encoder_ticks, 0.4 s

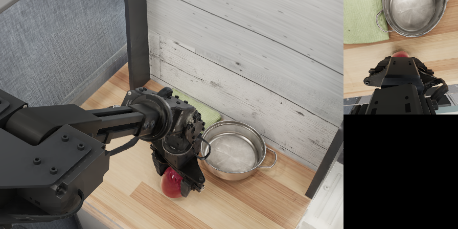R joints 6 15 28 2 44 12, 294 27 35, 1 1 -100, -16 -99 -1, 39. Camera 35 -158 612, 48 36 -80, 59 -80 0
2112,2219,2371,2071,2547,2182,39

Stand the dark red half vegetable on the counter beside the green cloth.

2112,2234,2375,2071,2532,2182,29
